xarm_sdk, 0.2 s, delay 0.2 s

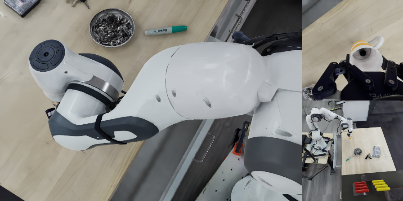R 510 134 108, -1 -1 -100, 41 91 -1, 73. Camera 157 287 1057, 23 -30 -93, -79 -61 0
arm.set_servo_cartesian([510.2, 134.2, 107.7, -179.2, -0.2, 156.0])
arm.set_gripper_position(709)

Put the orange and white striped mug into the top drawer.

arm.set_servo_cartesian([470.0, 63.9, 117.2, -179.9, 0.1, 159.5])
arm.set_gripper_position(329)
